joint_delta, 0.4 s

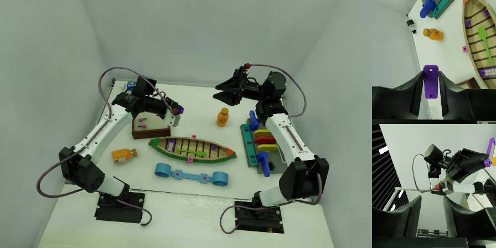R joints 11 85 76 20 -70 101, 302 -68 438, 13 99 7, 0 7 -100, 41. L joints -23 80 82 -46 44 89, 313 75 298, 20 -84 -50, -66 26 -70, 27. Camera -195 21 944, 56 2 -83, 7 -100 2

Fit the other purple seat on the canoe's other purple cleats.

R504504509502504503501 L443471517704682608473
